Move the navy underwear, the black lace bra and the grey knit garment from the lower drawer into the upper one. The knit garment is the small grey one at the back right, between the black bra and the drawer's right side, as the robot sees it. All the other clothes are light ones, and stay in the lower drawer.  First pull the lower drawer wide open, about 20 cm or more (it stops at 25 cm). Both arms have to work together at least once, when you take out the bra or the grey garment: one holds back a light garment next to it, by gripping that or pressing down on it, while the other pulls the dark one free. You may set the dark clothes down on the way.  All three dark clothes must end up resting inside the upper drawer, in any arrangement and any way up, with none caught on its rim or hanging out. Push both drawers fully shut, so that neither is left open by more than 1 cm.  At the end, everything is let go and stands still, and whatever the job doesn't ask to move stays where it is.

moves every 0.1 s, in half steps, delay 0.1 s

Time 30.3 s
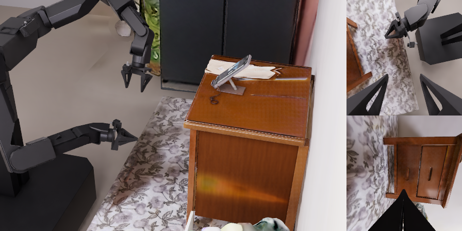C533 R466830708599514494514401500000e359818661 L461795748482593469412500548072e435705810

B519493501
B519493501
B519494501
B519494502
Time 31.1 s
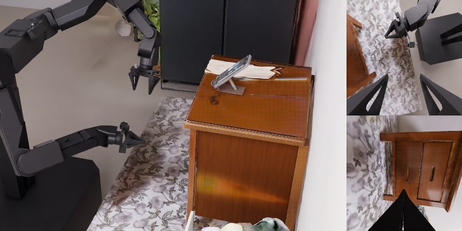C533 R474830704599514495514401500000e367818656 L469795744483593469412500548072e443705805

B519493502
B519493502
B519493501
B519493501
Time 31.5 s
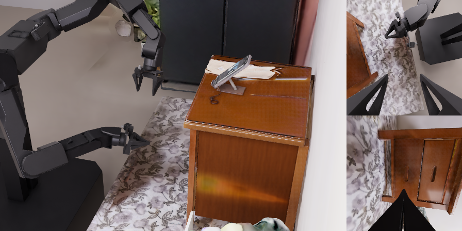C533 R478830701599514495514401500000e371818653 L473795742483593469412500548072e447705803

B519493502
B519493502
B519493502
B519493502
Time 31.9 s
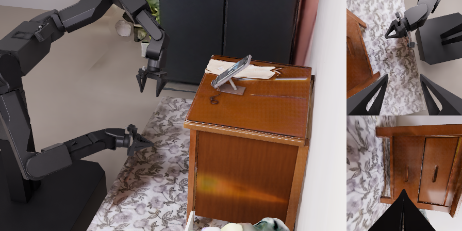C533 R482830699599514495514401500000e376818650 L478795739483593469412500547072e451705801

B519493502
B519493501
B520493501
B520494502
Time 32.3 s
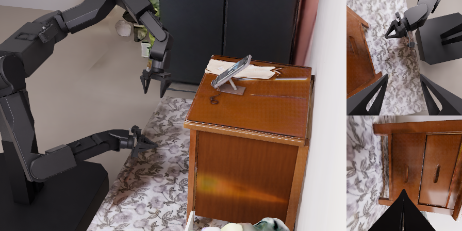C533 R487830697599514495514401500000e380818648 L482795737483593469412500547072e455705798

B520494502
B519494502
B519493502
B519493502
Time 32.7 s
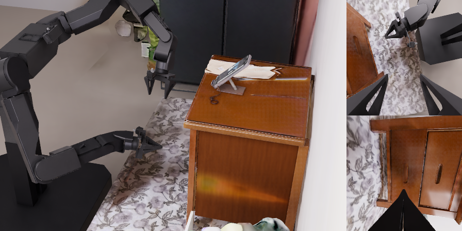C533 R491830695599514496514401500000e384818646 L485795735483593468412500547072e458705796

B519493502
B519493501
B519493501
B519493502
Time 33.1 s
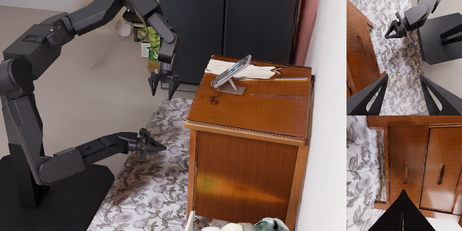C533 R495830693599514496514401500000e389818643 L490795733483593468411500546072e463705794

B519493502
B519493502
B519493502
B519493502
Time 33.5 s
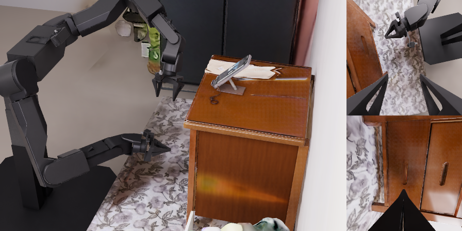C533 R499830690599514496514401500000e393818640 L494795730483593468411500546072e467705791

B519493502
B519493501
B519493501
B519494502
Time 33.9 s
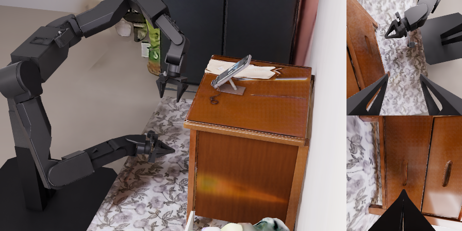C533 R504830688599514497514401500000e398818638 L498795728483593468411500546072e470705789

B514495501
B510497501
B505498501
hold
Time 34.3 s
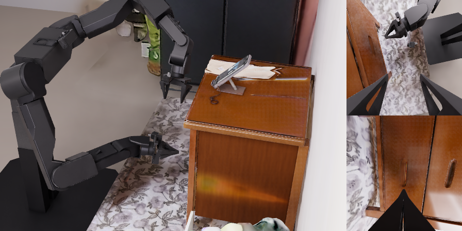C533 R507830686599514497514401500000e401818636 L501795727483593468411500546072e474705787

hold
hold
R516502500
R533506500
R548514496
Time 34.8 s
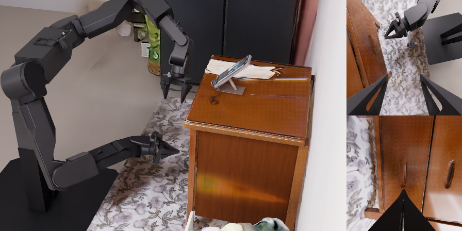C533 R508829687599514498514401500000e402818636 L501795727483593468411500546071e474705787

R550518502
R531516500
R526514497
R529514499
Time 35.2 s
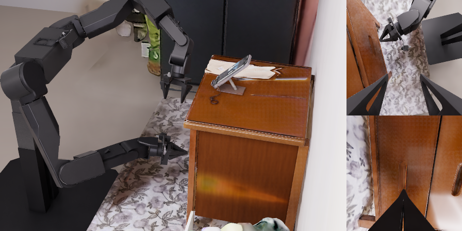C533 R516831687599514498514401500000e408817639 L502795727483593468411500546071e474705787

R533512500
R522506498
R517508496
R518508497
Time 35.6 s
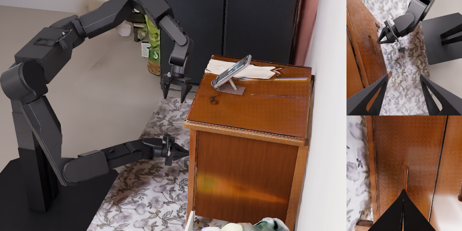C533 R520832687599514498514401501000e411816641 L502795727483593468411500546071e474705787

R520508499
R521504501
R518506499
R518508497
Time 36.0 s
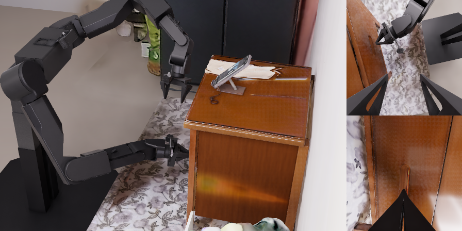C533 R523833687599514498514401501000e412816642 L502795727483593468411500546071e474705787

R512506499
R508504498
R504502501
R504502501
